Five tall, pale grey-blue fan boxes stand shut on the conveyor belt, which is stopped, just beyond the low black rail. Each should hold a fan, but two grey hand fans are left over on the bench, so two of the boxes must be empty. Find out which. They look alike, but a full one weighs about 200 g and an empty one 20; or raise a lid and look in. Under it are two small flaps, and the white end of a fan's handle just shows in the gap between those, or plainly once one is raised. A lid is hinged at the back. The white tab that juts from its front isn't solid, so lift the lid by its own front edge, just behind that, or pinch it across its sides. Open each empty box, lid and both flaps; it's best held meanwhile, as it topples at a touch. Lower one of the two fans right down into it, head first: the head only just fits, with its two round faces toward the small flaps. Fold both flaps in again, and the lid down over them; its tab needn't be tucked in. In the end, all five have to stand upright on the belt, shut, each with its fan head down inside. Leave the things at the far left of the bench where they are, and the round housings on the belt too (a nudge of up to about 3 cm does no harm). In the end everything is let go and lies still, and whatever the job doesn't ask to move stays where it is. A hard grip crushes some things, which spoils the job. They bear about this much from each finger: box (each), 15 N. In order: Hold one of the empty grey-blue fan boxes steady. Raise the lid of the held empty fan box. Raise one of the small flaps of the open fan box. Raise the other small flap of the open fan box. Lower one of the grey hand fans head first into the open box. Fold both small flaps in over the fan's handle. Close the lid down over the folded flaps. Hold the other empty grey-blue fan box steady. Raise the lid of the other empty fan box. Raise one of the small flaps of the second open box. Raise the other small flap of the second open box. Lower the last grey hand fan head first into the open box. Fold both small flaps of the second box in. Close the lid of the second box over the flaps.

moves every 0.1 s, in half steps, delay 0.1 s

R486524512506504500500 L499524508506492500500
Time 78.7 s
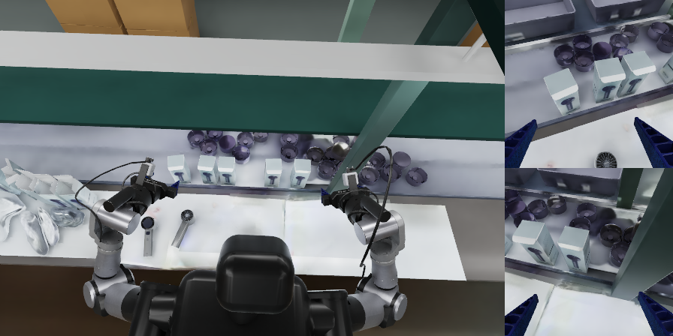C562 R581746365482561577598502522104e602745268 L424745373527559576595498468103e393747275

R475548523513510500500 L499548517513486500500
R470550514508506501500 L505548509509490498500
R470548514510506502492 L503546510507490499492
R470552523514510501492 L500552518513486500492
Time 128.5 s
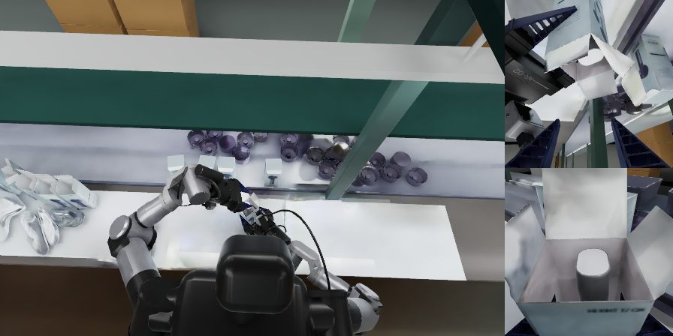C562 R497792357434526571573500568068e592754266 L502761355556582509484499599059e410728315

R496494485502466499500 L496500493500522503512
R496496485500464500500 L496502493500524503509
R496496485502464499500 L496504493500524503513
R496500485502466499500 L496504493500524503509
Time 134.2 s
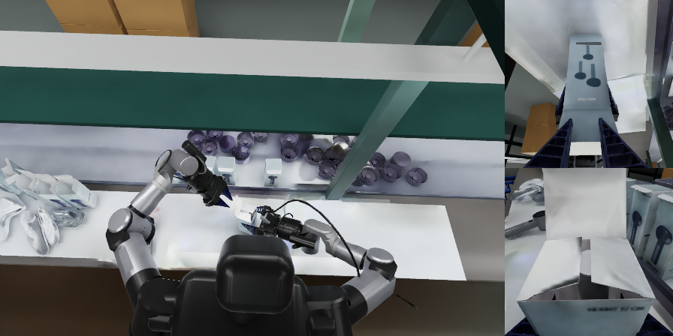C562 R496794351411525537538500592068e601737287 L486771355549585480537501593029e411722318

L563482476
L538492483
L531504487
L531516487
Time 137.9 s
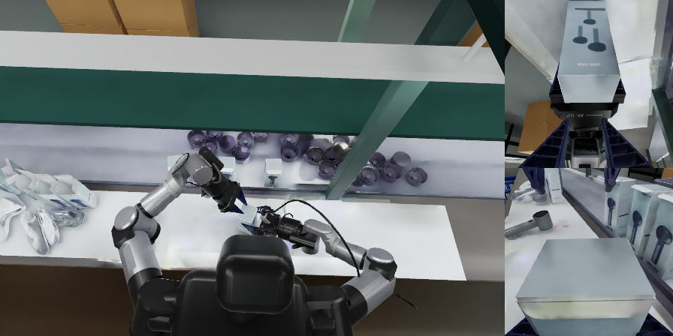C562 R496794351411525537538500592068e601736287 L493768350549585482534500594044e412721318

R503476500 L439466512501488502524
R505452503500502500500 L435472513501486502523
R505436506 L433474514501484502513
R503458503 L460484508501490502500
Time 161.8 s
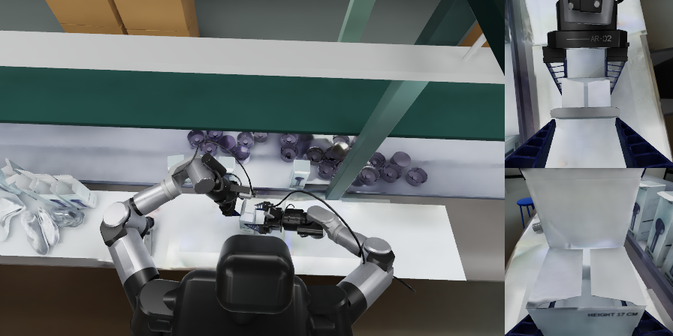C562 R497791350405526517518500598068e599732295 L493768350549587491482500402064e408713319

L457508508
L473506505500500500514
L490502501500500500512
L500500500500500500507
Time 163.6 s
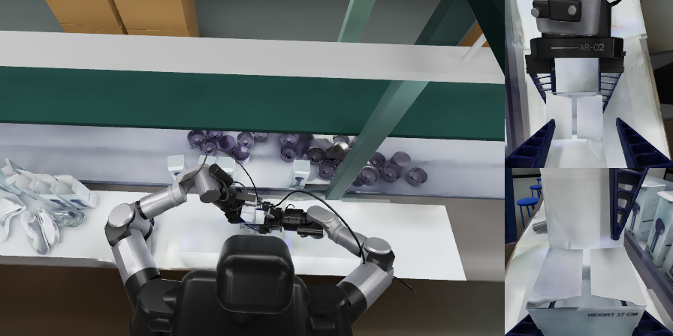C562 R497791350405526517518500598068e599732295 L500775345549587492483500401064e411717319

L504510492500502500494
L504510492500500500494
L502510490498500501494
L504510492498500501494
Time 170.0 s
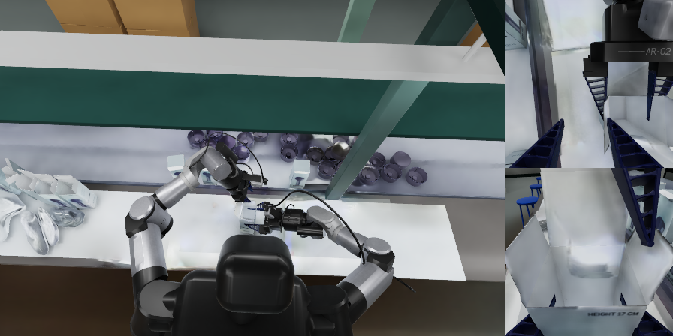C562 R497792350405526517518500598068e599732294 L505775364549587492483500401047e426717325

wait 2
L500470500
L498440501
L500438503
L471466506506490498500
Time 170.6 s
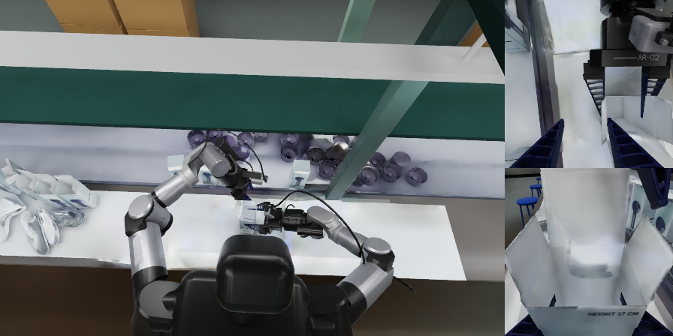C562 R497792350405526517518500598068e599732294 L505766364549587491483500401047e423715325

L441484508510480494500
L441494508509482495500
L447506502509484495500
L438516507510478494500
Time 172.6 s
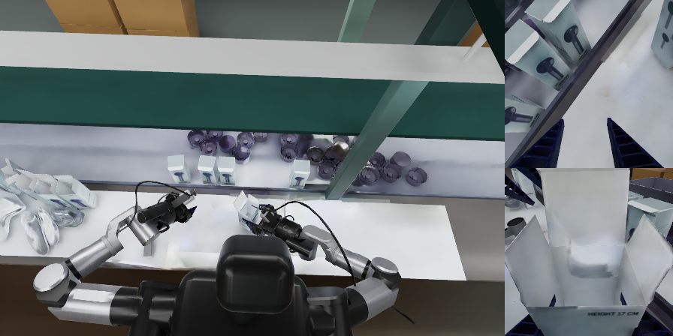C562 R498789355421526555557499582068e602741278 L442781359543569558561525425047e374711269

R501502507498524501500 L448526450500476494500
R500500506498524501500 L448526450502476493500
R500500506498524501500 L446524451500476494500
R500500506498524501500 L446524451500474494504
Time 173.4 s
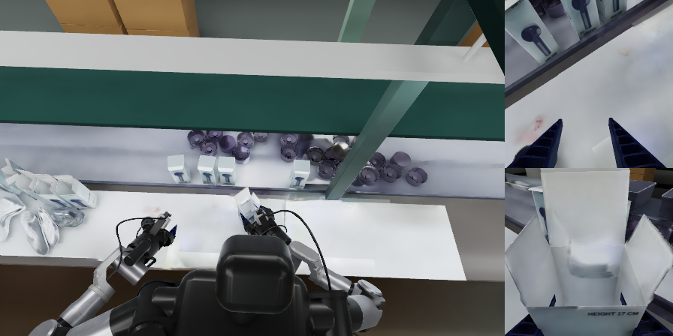C562 R498789359445526579582499558068e589757263 L419790341524564573585521453050e380718235

R502502506500524503500 L446522454502476493500
R502502506498524501500 L446524454502476493500
R504508505497522500500 L441526455502474496500
R502504506498520501500 L443524454502474496500
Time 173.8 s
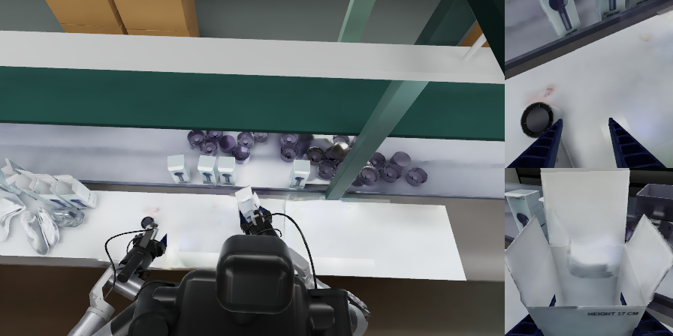C562 R499789360457525586589499545068e580763257 L410794334515562577592519467050e387719223

R501506502498512501500 L445524453500474494500
R502506499 L445524453500474494500
R502506499 L445524453503474495500
R502510499 L455528449504476492505
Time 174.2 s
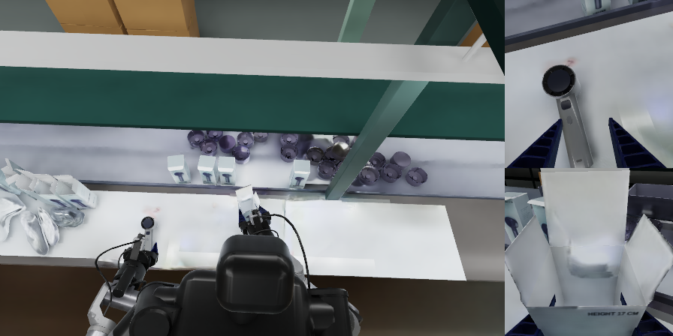C562 R499789361462525589592500539068e574765254 L397799324502560580598515487050e396721212

R500516497 L468530449501480489505
R500516497 L480530454501484489500
R499514498 L483524462501486492500
R500508500 L491516476500492494500
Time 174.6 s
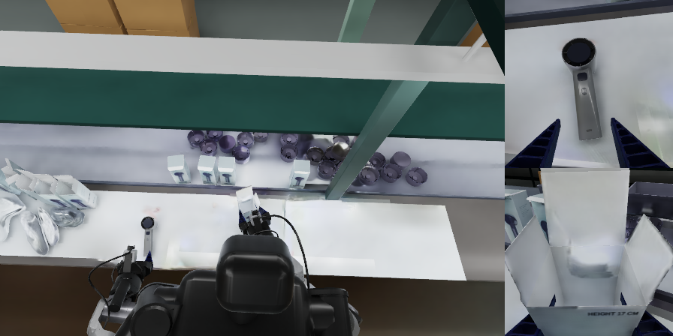C562 R499791361462525589592500539068e574765253 L392804315496558581600509499055e402721207

R502506499 L499512483500496494500
R502504499 L503514482501496492500
R500504497 L503516479499496493500
R500504497 L501512483500496494500
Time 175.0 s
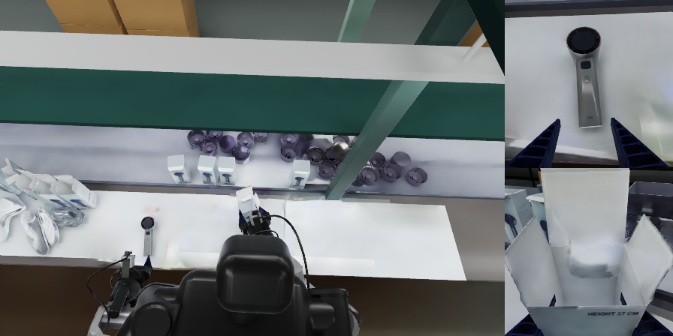C562 R499791361462525589592500539068e573765253 L391806313496558581600505502055e403720206

R499504498 L501510486500496494500
L501510486
L503508487500498497500
L503506487500498497500
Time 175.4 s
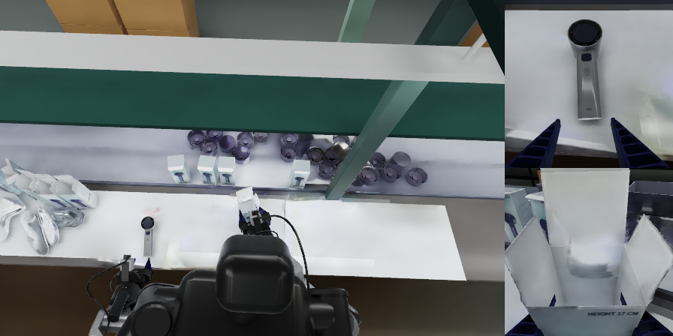C562 R499792361463526589592500539068e573766253 L391808310496557582600502504055e403720205

L503508487499498496500
L502506490
L500504494
L502502496
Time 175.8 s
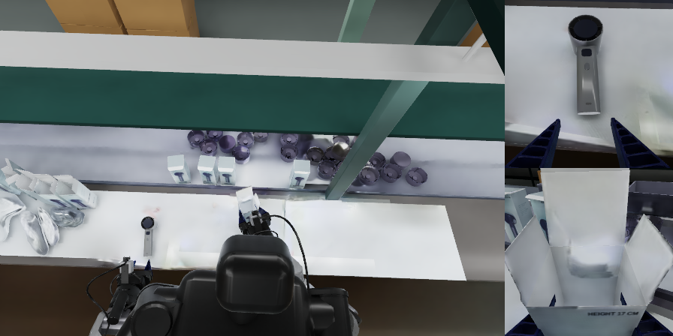C562 R499792361463526589592500539068e573766253 L391809309496558582600501505055e404720205

hold
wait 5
L501524517502498499500
L502544530
L500542528
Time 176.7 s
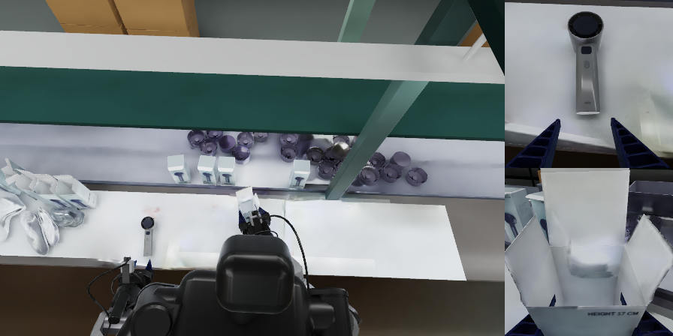C562 R499792361463526589592500539068e573766253 L392813311496557582600499506055e404724207

L499532524
L500530521
L500526521
L499522514498498501500
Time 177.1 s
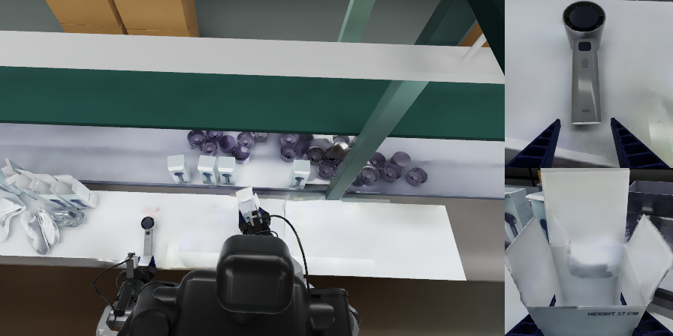C562 R499792361463526589592500539068e573766253 L392819315496557582600499506055e404731210

L499516514
L497512513
L499510511
L499510508
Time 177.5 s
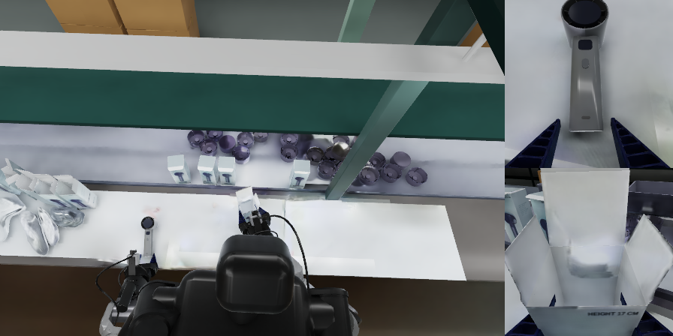C562 R499792361463526589592500539068e573766253 L392821318495558582600500507055e404734212

L499508508
L498508507
L499510508
L500508506
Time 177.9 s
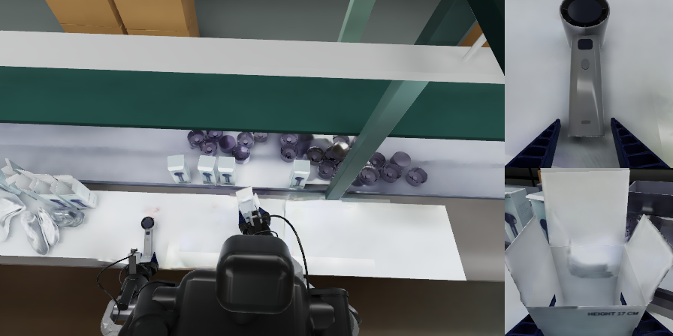C562 R499792361463526589592500539068e573766253 L392823319495558581600500507055e404736213

L500504503
hold
L500500500500500500460
L500500500500500500460
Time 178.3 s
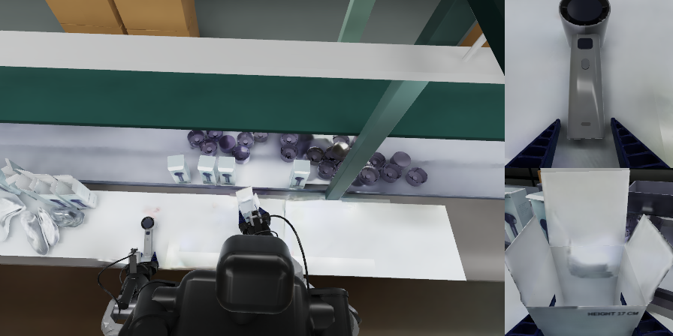C562 R499792361463526589592500539068e573766253 L392823319495558581600500507042e404736214

L500500500500500500460
L500500500500500500465
L500500500500500500465
L500500500500500500465
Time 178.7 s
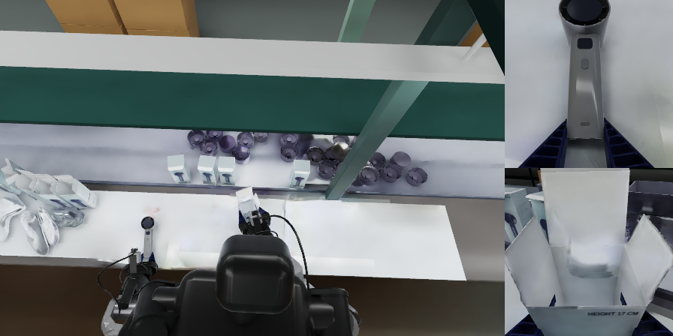C562 R499792361463526589592500539068e573766253 L392823319495558581600500507035e403735214

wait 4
L499468514493500495490
L499436527485500489490
L512414539486494483490
L529414544486486478490
L540420542487482475490
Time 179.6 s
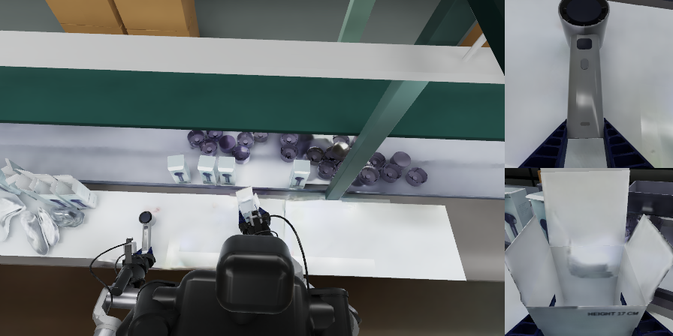C562 R499792361463526589592500539068e573766253 L394811324498569573598488514035e398732216

L542424543489480475490
L543428542491480474490
L543430542490480472490
L543430542489480475490
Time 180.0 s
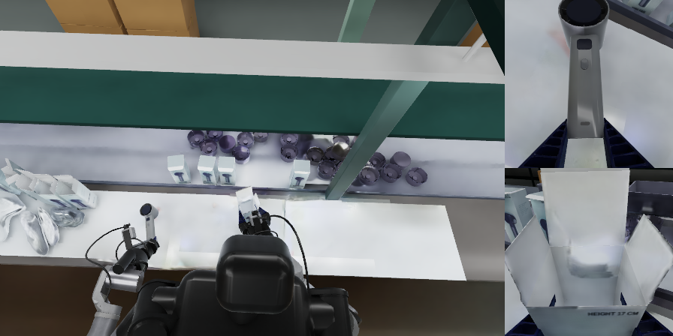C562 R499792361463526589592500539068e573766253 L403798331502576565590471532035e395735223

L542428541489480475490
L545428541489480475490
L540430542489480475490
L542432541489482475490
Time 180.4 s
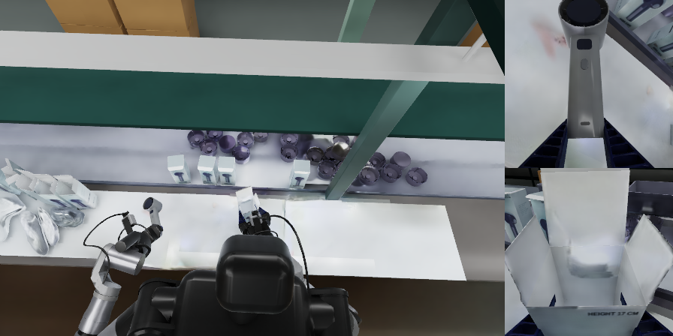C562 R499792361463526589592500539068e573766253 L412786337508582557576458549035e388738238

L539432540489480475490
L539432540489478475490e483504595
L541434539489478475490e486498595
L545434535489478475490
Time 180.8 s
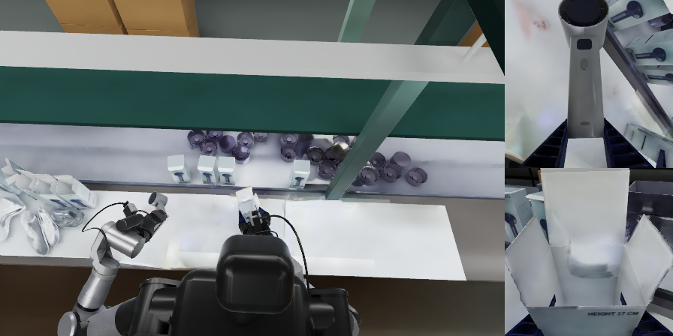C562 R499792361463526589592500539068e573766253 L421773344516585550558451565035e384737256

L548438530487480475490
L552440527485480476490
L553440526485478476490e484448571
L559442521487478475490e483440561
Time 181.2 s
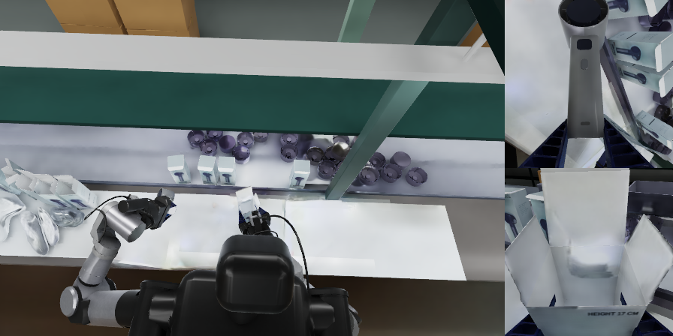C562 R499792361463526589592500539068e573766253 L432761349525587543537450578035e382733272

L559446518485478476490
L566448513485480476490
L567446512485480476490
L572448508482478476490e504452551
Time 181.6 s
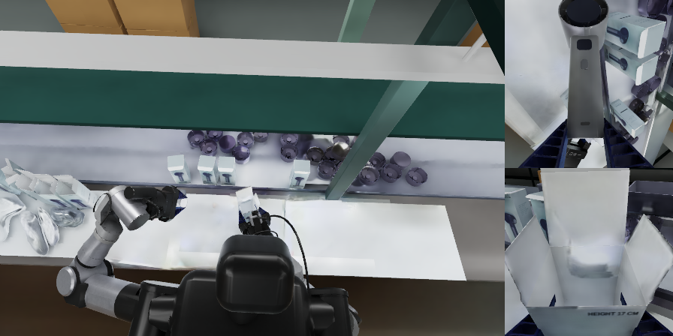C562 R499792361463526589592500539068e573766253 L446751351534586537515456589035e382724284

L573448506482478476490e504448549
L572450505484478477490
L576450504484480477490
L578450503484480474490
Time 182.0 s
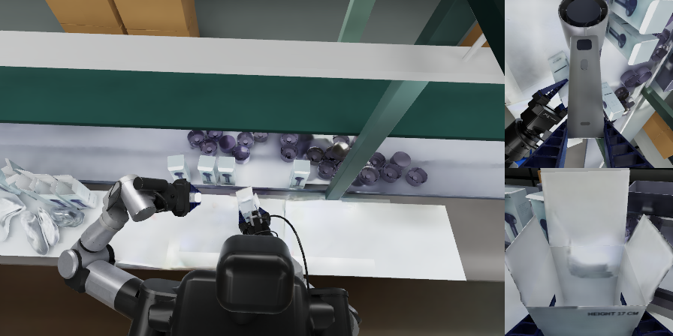C562 R499792361463526589592500539068e573766253 L461741351544584532493468594035e385718295

L575450502484480474490
L576450504482480476490e526478543
L579448504482478476490e529478544
L572454505485480476490
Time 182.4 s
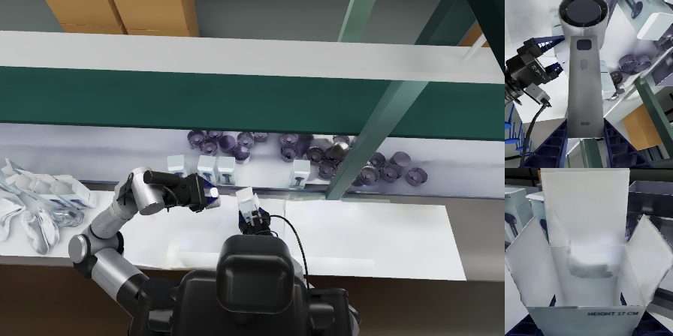C562 R499792361463526589592500539068e573766253 L477731351553580528473485595035e391715304

L568460503488484479490
L551468504490488485490
L556484513494492487490
L563500525495494488490
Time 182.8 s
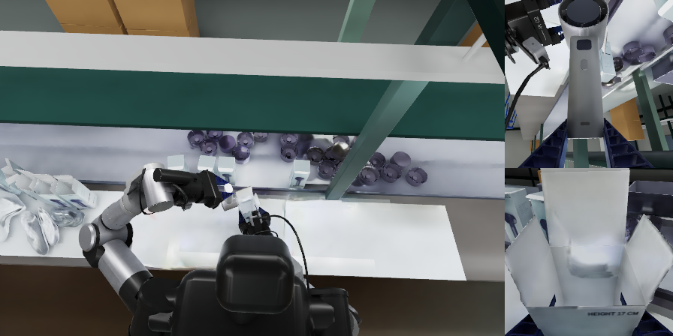C562 R499792361463526589592500539068e573766253 L489726353560575528463495593035e397714311

L566506523494498490490
L538500515496498493490
L526512512
L526524515500500497490
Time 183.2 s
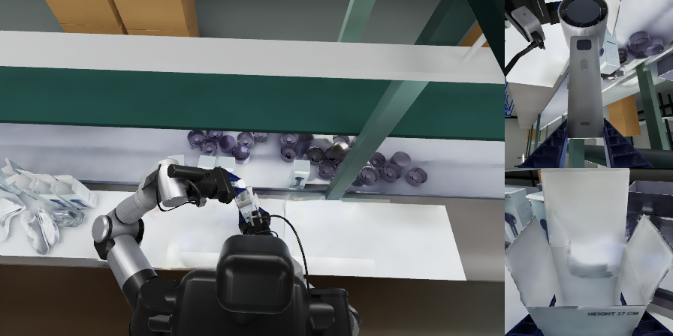C562 R499792361463526589592500539068e573766253 L498727357563572527461499592035e403717315

L526528512
L515518508
L505516503
L501518502
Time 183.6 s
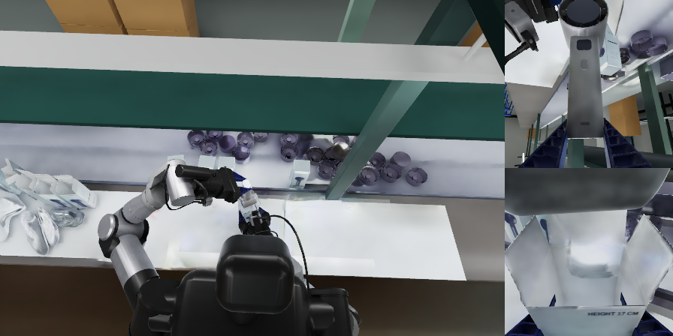C562 R499792361463526589592500539068e573766253 L501732358564572526462500592035e405719315

L500518500
L503514500
L501512502
L502510499
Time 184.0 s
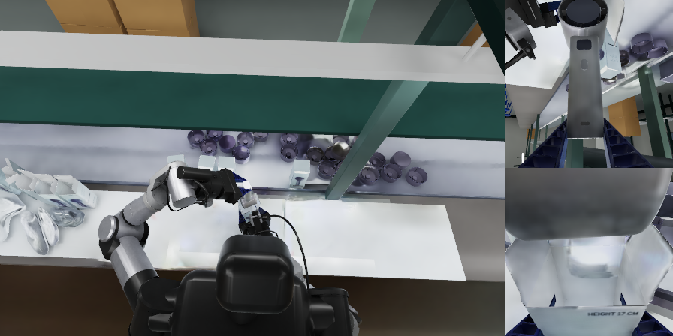C562 R499792361463526589592500539068e573766253 L501735358564572526462500592035e405721315

L500508500
L500508500
L501508502
L503504500
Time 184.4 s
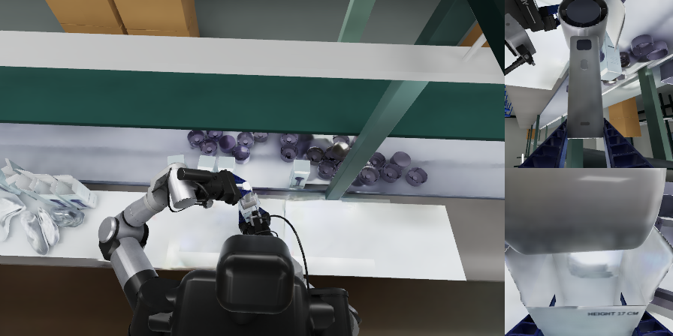C562 R499792361463526589592500539068e573766253 L501737358564572526462500592035e404722314

hold
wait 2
L500512500
L498526501
L497538500
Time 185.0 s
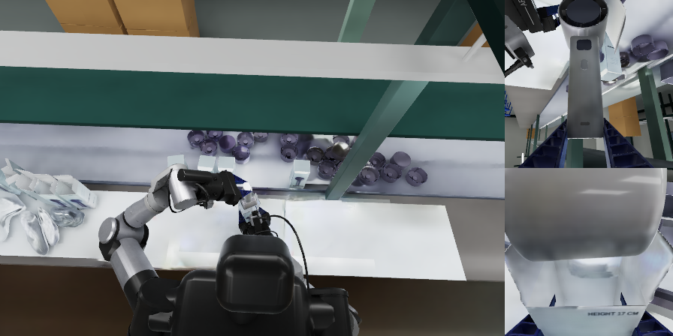C562 R499792361463526589592500539068e573766253 L501740358564572527462500592035e404724313

L499538498
L500540497
L502538499
L500540500
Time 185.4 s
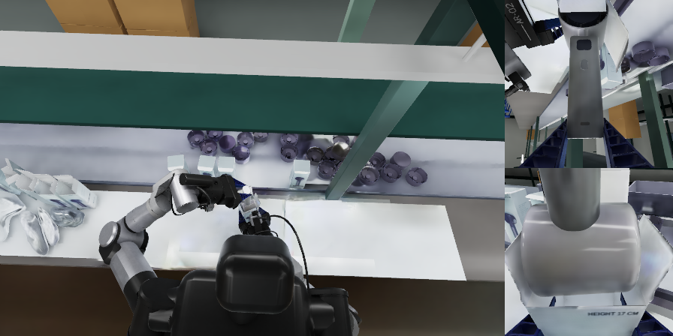C562 R499792361463526589592500539068e573766253 L501748358564572526462500592035e403729310

L500542500
L497558500
L497570500
L496554498
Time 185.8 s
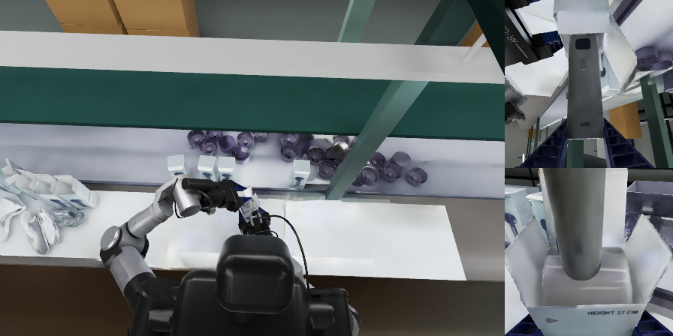C562 R499792361463526589592500539069e573766253 L502758358565571527462499593035e403734306

L494556500e504534476
L497560500e505540472
L496554501
L494546500
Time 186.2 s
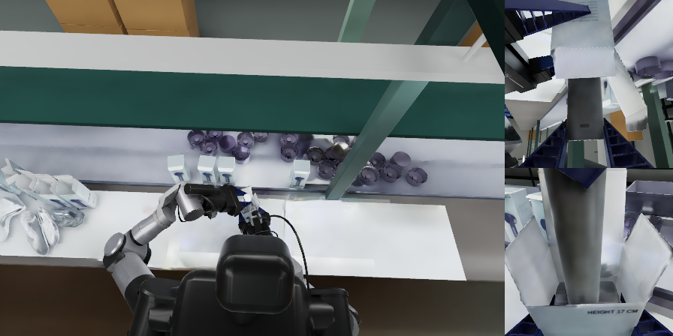C562 R499792361463526589592500539068e573766253 L502768358565571527462500593036e404740302

L494544500
L497540500
L496532501
L494528500
